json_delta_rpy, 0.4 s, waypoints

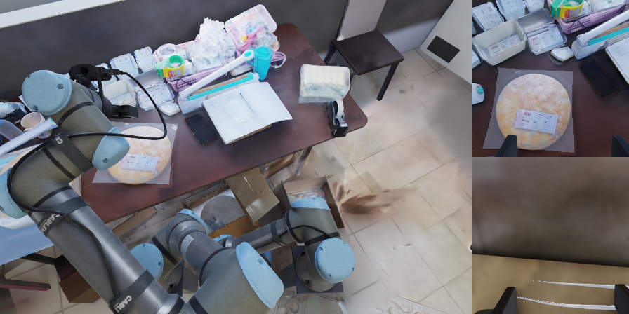R 199 -9 -680, 43 6 -90, -46 87 -16, 87. L 375 339 444, 51 1 -86, 0 -100 -1, 87. Camera -105 16 1074, 47 -1 -88, -3 -100 0

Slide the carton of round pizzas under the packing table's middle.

{"right": {"position": {"x": 9.7, "y": 4.6, "z": -1.0}, "rotation": {"roll": 0.2, "pitch": -0.4, "yaw": -0.1}}, "left": {"position": {"x": -0.1, "y": 0.2, "z": -0.1}, "rotation": {"roll": 0.2, "pitch": 0.0, "yaw": 0.0}}}
